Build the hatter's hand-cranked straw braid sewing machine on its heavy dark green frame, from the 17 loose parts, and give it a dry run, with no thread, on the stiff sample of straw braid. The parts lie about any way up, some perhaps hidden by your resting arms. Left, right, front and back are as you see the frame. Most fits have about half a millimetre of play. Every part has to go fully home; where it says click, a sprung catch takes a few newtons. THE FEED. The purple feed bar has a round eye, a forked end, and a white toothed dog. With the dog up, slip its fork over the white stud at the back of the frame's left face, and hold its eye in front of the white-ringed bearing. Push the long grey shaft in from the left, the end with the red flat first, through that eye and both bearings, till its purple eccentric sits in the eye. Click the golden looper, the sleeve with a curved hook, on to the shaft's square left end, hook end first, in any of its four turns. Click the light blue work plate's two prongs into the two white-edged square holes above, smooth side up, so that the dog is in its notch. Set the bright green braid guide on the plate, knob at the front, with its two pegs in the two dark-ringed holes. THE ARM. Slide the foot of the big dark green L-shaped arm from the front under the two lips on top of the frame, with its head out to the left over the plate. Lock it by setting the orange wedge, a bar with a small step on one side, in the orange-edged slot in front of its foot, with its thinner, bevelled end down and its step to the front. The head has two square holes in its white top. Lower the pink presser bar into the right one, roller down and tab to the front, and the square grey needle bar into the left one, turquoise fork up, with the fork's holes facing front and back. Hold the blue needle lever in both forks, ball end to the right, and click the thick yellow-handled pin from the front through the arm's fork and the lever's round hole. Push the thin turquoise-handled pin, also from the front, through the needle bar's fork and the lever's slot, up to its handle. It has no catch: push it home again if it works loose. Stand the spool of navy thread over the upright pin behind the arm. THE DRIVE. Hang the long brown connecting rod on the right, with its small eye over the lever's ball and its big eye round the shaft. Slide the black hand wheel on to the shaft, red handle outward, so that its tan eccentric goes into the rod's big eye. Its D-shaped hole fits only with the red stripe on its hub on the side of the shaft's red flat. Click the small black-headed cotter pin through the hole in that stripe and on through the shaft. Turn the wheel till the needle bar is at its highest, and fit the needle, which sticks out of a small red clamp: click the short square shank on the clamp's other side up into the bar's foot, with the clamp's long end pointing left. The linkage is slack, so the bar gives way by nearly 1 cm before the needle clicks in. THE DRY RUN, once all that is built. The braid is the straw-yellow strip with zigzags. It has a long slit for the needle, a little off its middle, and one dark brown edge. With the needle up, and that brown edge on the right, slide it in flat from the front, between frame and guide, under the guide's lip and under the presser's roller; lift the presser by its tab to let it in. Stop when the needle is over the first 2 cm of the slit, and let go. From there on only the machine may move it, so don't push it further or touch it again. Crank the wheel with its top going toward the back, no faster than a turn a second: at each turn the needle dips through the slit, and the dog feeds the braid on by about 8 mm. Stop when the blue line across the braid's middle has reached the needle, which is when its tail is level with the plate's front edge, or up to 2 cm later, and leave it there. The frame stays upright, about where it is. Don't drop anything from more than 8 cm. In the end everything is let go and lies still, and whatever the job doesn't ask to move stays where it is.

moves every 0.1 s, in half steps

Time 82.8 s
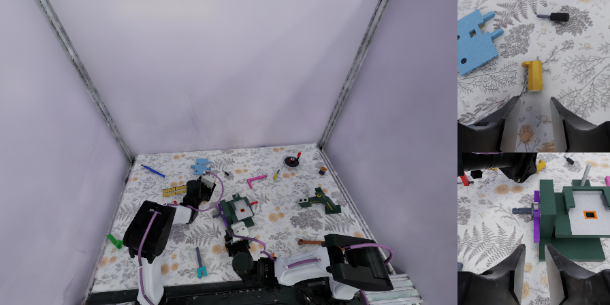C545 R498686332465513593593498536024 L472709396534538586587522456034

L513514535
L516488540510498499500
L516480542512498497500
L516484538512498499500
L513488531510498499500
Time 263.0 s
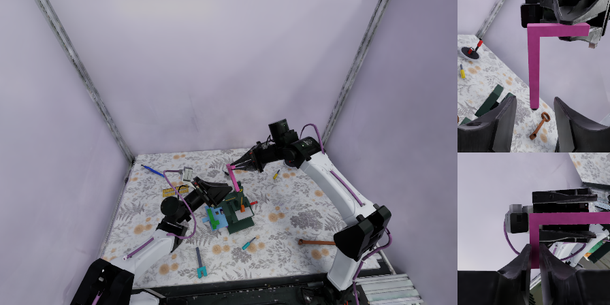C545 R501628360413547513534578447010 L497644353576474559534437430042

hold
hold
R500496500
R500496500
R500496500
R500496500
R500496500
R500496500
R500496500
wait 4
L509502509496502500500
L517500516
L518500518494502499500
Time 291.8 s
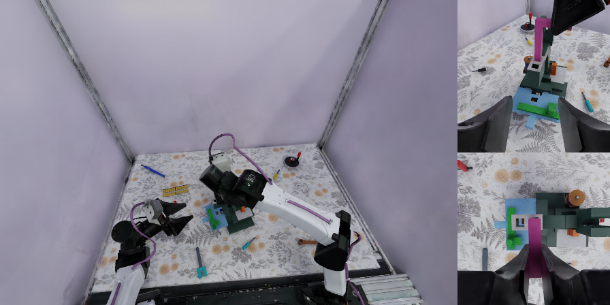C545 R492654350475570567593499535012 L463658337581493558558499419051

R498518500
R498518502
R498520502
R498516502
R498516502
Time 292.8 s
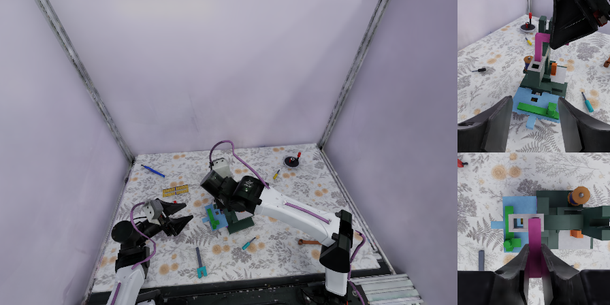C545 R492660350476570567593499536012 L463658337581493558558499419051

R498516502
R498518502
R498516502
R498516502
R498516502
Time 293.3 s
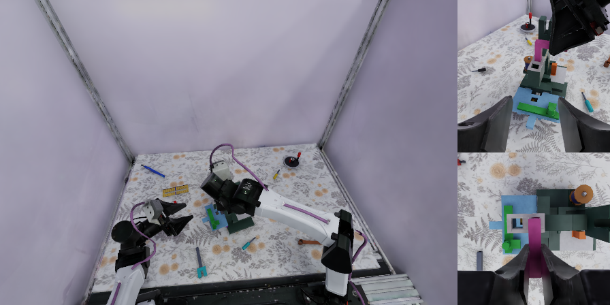C545 R492663350476570567593499536012 L463658337581493558558499419051

R498516502
R498518502
R498518502
R498516502
R498516502
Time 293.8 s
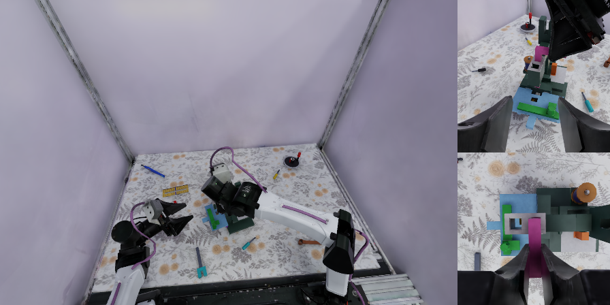C545 R492666350476570567593499536012 L463658337581493558558499419051

R498516502
R498516502
R498514502
R498512502
R498512502
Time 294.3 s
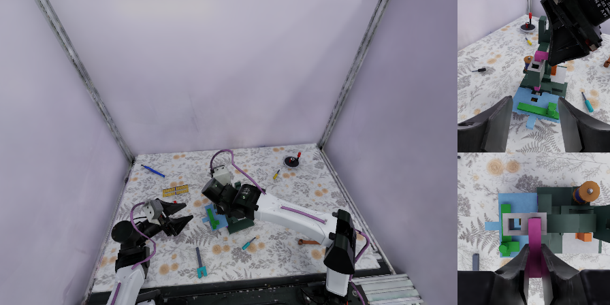C545 R492669350476570567593499536012 L463658337581493558558499419051

R498512502
R498510502
R500506502
hold
hold
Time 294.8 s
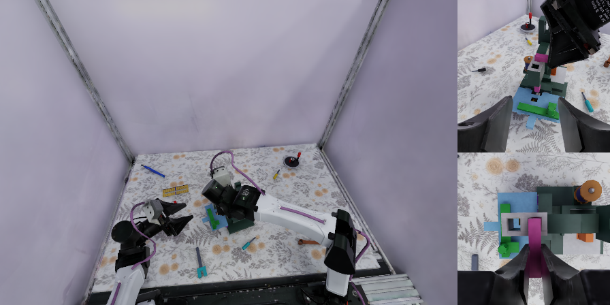C545 R492670350476570567593499536012 L463658337581493558558499419051

hold
R498500502498502502534 L500498504498500502500
R498502502498502502534 L499494508
R500502502498502500526 L499490514493498507500
L496488518489498511500
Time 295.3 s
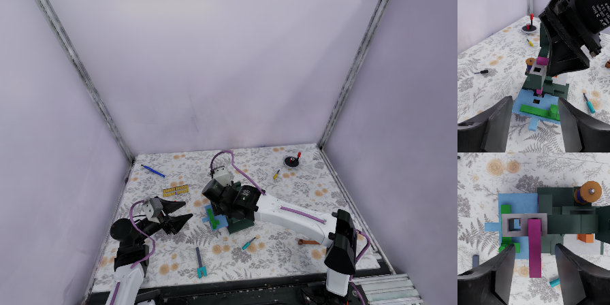C545 R492670350475570567594499535045 L462655338581494559559501419051

R503498494 L499490514482498516500
R503492486 L501494506478498520500
R506484478 L503506494474500520500
R509474469 L503516486474500520500
R514462459 L504528482474502516500
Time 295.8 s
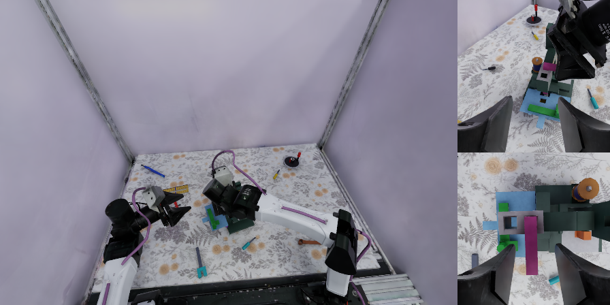C545 R493669350476571567594499534045 L462648340580506560560504420051

R515452451 L506532480477502512500
R520456414498500500500 L506528482483504506500
R529464384 L505524486488504503500
R534502351495504493500 L505516490492504501500
R538542335493508489500 L505510492
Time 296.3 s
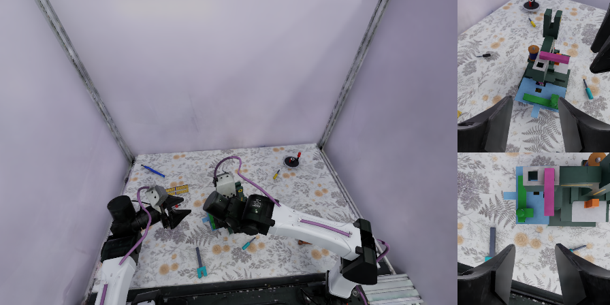C545 R494660331470570565593505538045 L462651339580513559560500420051

R524592337493510485492 L505508494
R504620350496514484492 L505506494
R466626376499516486494 L504504496
R431624399503518488500 L504502496
R403632439507516487500 L504500498
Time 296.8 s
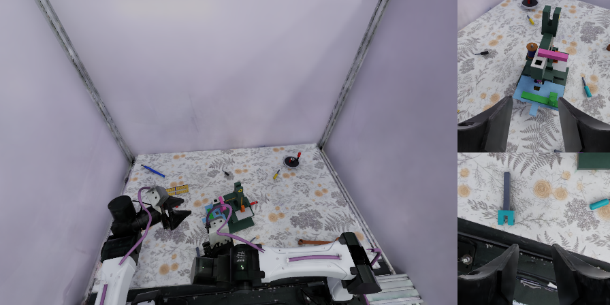C545 R487678302473574561593504536038 L462652338580514559559499420051

R387626467509514491500
R407604503511512495500
R425588525512508499500
R456578542512506499500
R469572553510504497500
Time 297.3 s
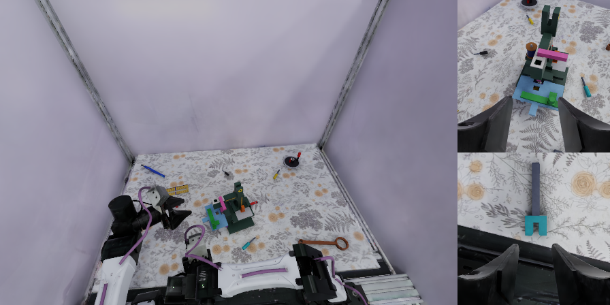C545 R471695300476574563595504532038 L462652339580514558559499419051

R481568550511504495500
R496572542509500489500
R506568525509498485500
R511556513510498483500
R511548507508498483500
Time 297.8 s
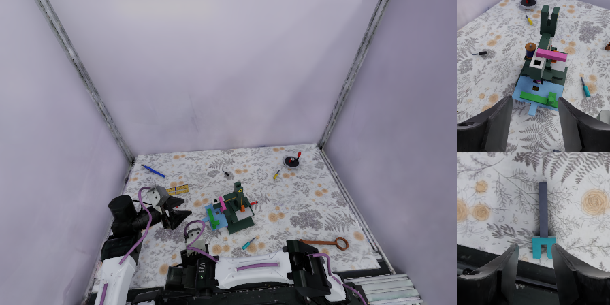C545 R468699306474572564595508531038 L462652338580514558559499419051

R515544507508498483500
R517544508508500483500
R517544508508500483500
R518540506508500483500
R516530504505500486500
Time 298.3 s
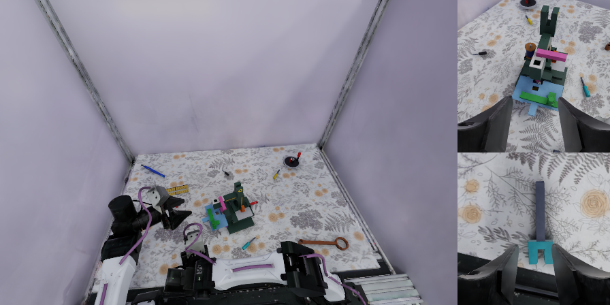C545 R468704307477572566595502531038 L462652338580514558559499419051

R512512501503500492500
R510498499
R506494499
R504494498
R502494498
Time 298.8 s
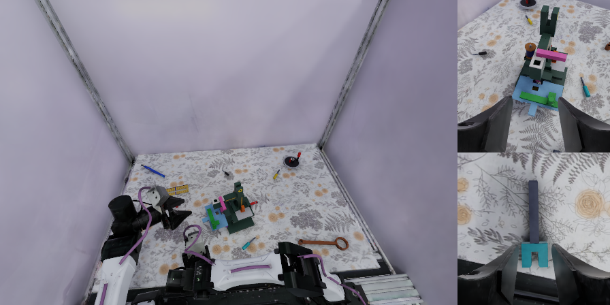C545 R470705307479572567595499531038 L462652338580514558559499419051

R500494498
R498494498
R498494498
R498494498
R498494500
R498494500
R498494500
R498494498
R498494498
R498494498
R498494500
R498494500
R495510510
R490524517
R488526519
R486530525
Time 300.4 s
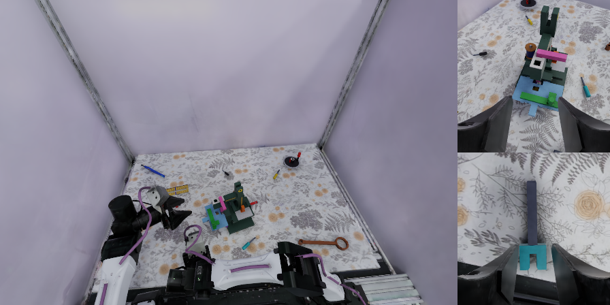C545 R470706308479572567595499531038 L462652338580514558559499419051

R484534525
R486540523
R488544519
R489548515
R493550513496498496500
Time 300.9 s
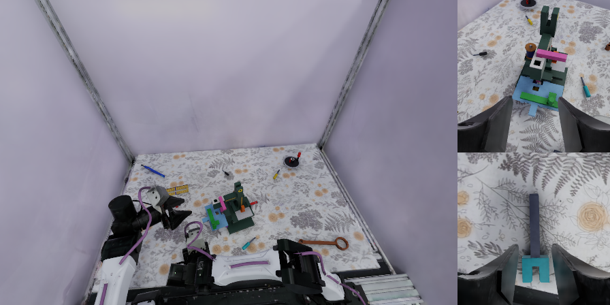C545 R468707311477570567595501531038 L462652338580514558559499419051

R493552513496498496500
R493556513495498493500
R493558511495498493500
R493556507495498493500
R494550503494498495500
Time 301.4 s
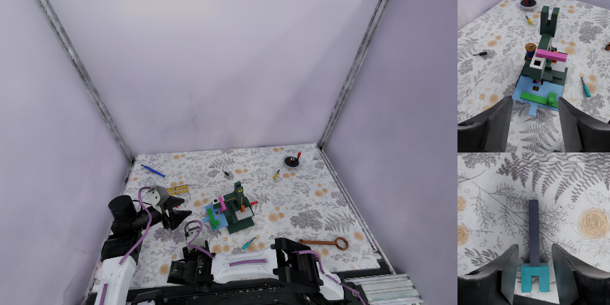C545 R468709313478570568595501531038 L462652338580514558559499419051

R494544501494498495500
R496544502494498495500
R496544502494498495500
R498544502494498495500
R500540502495498493500
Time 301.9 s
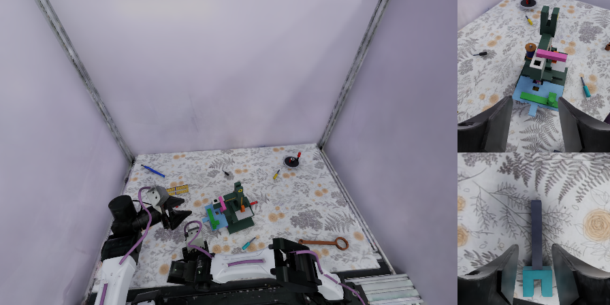C545 R467712313478571567595501531038 L462652338580514558559499419051

R500528500
R498510500
R494496499
R496494500
R496496500
R496494500
R496496500
R496496500
R496496500
R496494500
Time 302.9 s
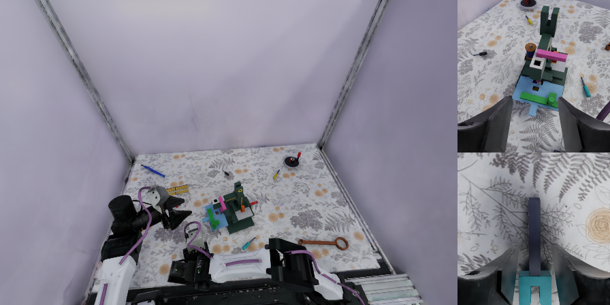C545 R467715313479573565595499532038 L462652338580514558559499419051

R498496500
R498496500
hold
hold
R502498500502502500462
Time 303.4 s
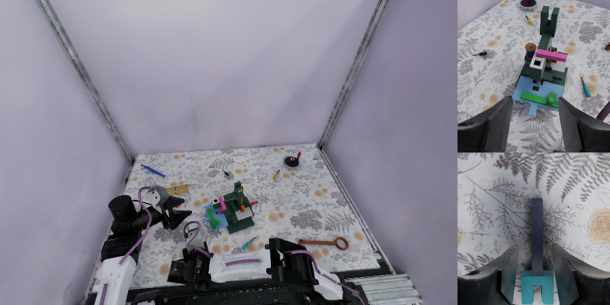C545 R467714313478573565595500532032 L462652338580514558559499419051

R502500500502502500462
R504500500502502500475
R502500500502502500490
R502500500502500500489
R502500500502500500489
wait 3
R504500502
R504500502
R504500502
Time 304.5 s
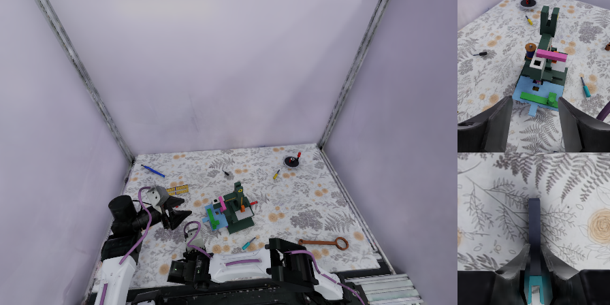C545 R467714313478573565595500532012 L462652338580514558559499419051

hold
hold
hold
hold
R502502498
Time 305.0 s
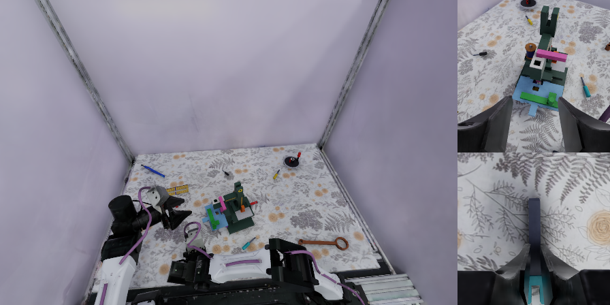C545 R467714314478571567595500532012 L462652338580514558558499419051

R502502496
R502502496
R502502496 L483498488
R502502496 L468498479
R502490496 L463494470
R504480498 L465492467
R507454493496498498490 L485496468
R507428487 L498500474498506500500
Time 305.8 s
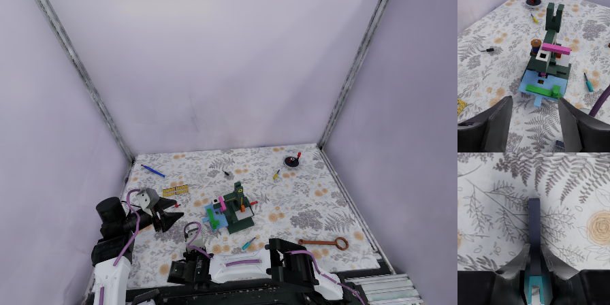C545 R468714314479572566595499531012 L456651336579514560560500420051

R533410447487490491490 L504504480498506500500
R553392409479482490490 L503504486
R589388384465480491490 L503500488
R621398369455480488490 L501500490
R663422397441492482490 L501498492
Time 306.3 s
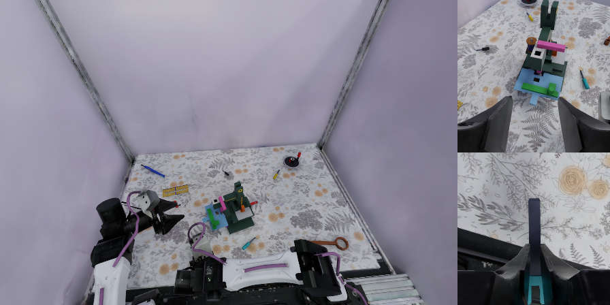C545 R481700300479581555591496541012 L457651334580514558559500419051

R684442425434502478490 L499498494
R691444456421520480490
R693436474415534486490
R683418479406556499490
R675408475399570510490
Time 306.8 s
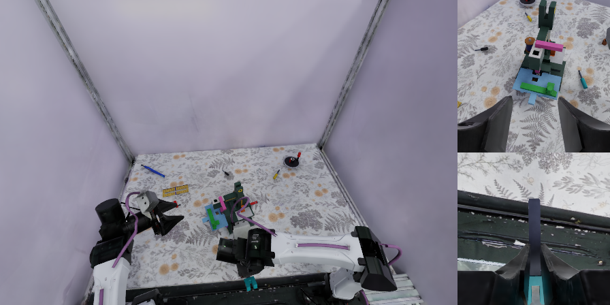C545 R515688298491597521597505522012 L457651334581514557558499419051

R640400469395584524490
R606394468396594536490
R549390491405600545490
R508390517413606552490
R466400563427602549490 L513494507498502504512
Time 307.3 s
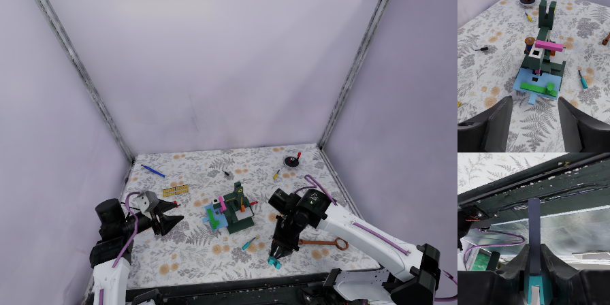C545 R534673305469594487585521451012 L457651334581514558558499419052

R436408602441600547490 L529488511493504505512
R415426631456584536490 L563476518488510517509
R401444651469574531490 L590476523483514527500
R404464644480558524490 L607480518480512536500
R413476628486548521490 L609490514480508544500
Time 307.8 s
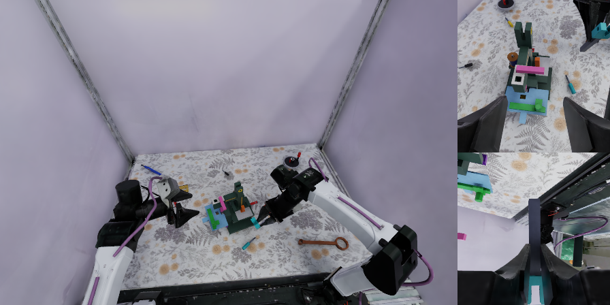C545 R523669329453588489548515413012 L474642335587524544544503410062

R431474594492534517490 L608504500483504551500
R443472569494524518490 L607510494491504553500
R460470540496516516490 L599526493495500552500
R472468523499508514490 L591534497500498546500
R479468514499504512490 L569548515501490534500
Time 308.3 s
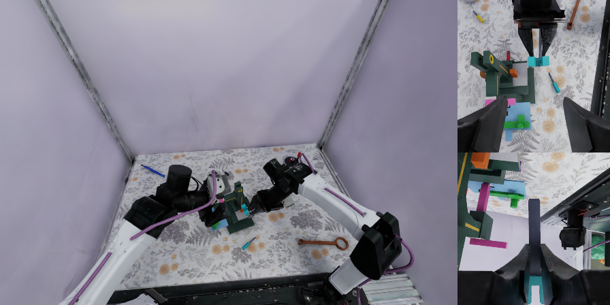C545 R517670339450586493535514407012 L499640330583548530529510405062

R481468510499502512490 L553554531502486524500
R481468508499500512490 L535546537503484514500
R481470508499500512490 L530534539503486506500
R484474504499498512490 L523518530506488501500
R488484499497498510490 L518510522506492499500
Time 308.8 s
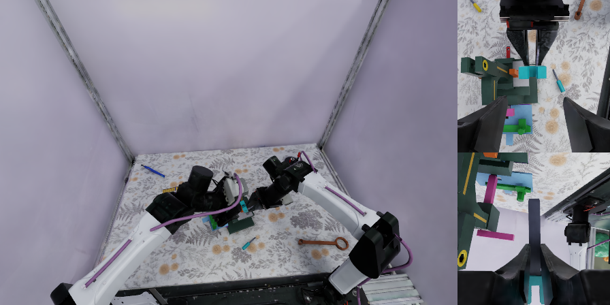C545 R515667340447585495534516407012 L504647334577555533531513406062

R492492497497498506490 L513508515504492498500
R496496498 L511512513502494498500
L509514509500494500500
L509514509
L507514507
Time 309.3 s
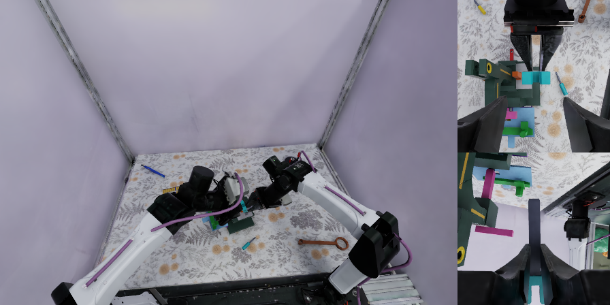C545 R514666340446584493535515407012 L505647335577554535533514406062

L505512507
L503508506
L502502504
L500500500
hold
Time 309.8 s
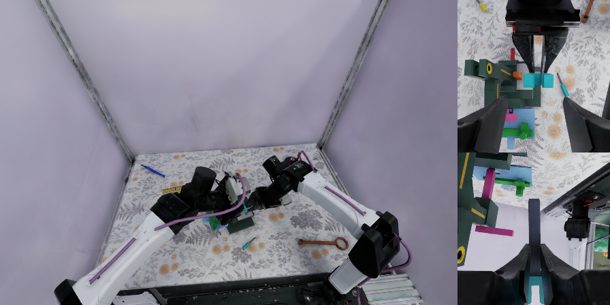C545 R514666340445584493534515407012 L506648336576554536534514407062

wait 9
L508510499502500496500
L516518502
L516518502503500494500
L519504510503498492500
L521496516505496492500
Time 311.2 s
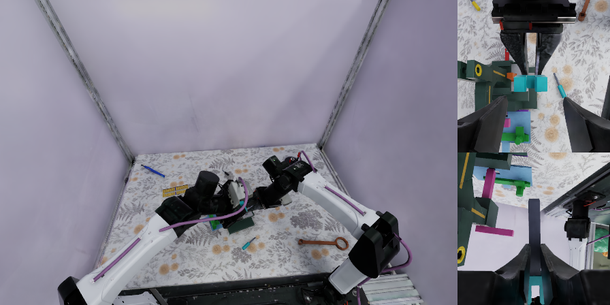C545 R514666340445584493534515407012 L508652335577554534533513406062

L521496516505498494500
L521504516
L518512518
L518514520
L518514518
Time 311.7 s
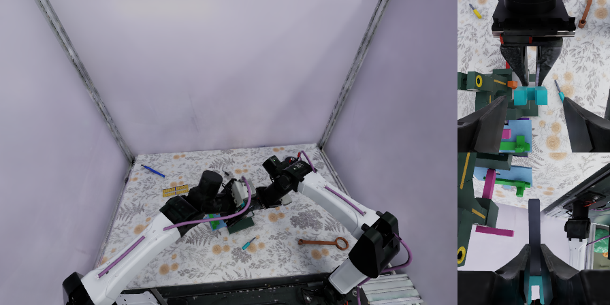C545 R514666340446584494534515407012 L511652336578552534532513406062

L515512515
L509508515
L505506513
L503504512
L503506510
